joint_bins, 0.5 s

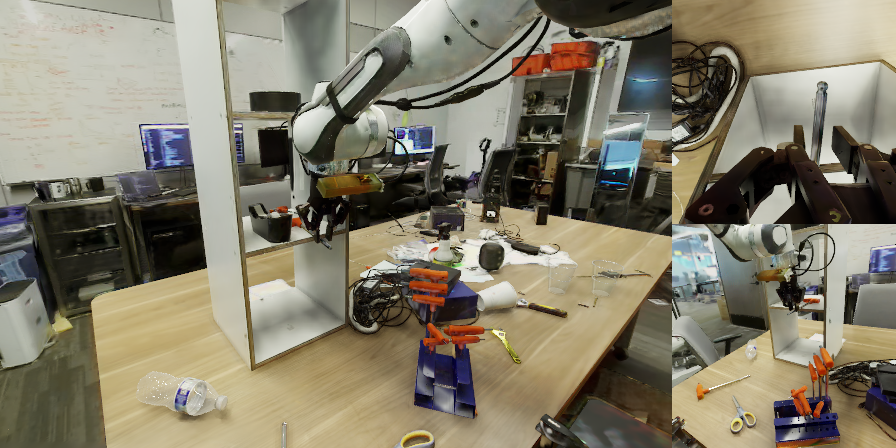R joints 10 25 -8 -99 1 135 8, 711 25 330, 19 -3 -98, 10 99 -2, 25. Camera 80 429 587, 78 -55 -29, -58 -82 -1

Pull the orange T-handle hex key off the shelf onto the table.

127 128 128 128 128 129 128 1
